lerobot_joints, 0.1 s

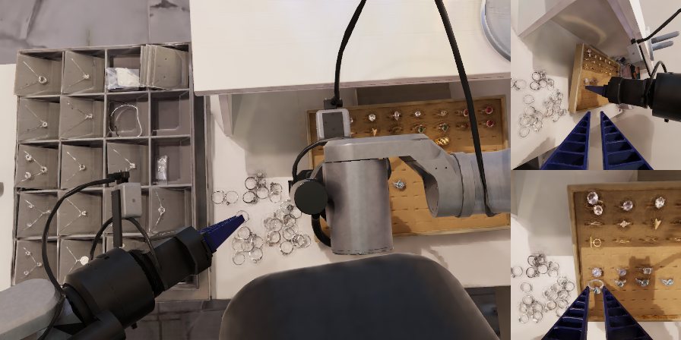R joints -56 -45 68 -121 -43 89 1, 307 -113 72, 28 -3 -96, -9 -100 1, 19. L joints -20 73 -60 -133 -9 9 -32, 268 33 170, 44 -80 -41, -12 -51 85, 15. Camera 116 29 1113, 22 -4 -97, -16 -99 0
{"right_j1.pos": -56.1, "right_j2.pos": -44.7, "right_j3.pos": 68.5, "right_j4.pos": -120.6, "right_j5.pos": -43.3, "right_j6.pos": 89.2, "right_j7.pos": 0.5, "right_grip.pos": 18, "left_j1.pos": -19.6, "left_j2.pos": 73.0, "left_j3.pos": -60.1, "left_j4.pos": -133.4, "left_j5.pos": -9.1, "left_j6.pos": 9.0, "left_j7.pos": -31.6, "left_grip.pos": 14}

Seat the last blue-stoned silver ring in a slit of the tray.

{"right_j1.pos": -55.6, "right_j2.pos": -44.2, "right_j3.pos": 69.1, "right_j4.pos": -120.0, "right_j5.pos": -42.5, "right_j6.pos": 88.7, "right_j7.pos": 0.6, "right_grip.pos": 12, "left_j1.pos": -19.6, "left_j2.pos": 73.0, "left_j3.pos": -60.1, "left_j4.pos": -133.4, "left_j5.pos": -9.1, "left_j6.pos": 9.0, "left_j7.pos": -31.6, "left_grip.pos": 13}
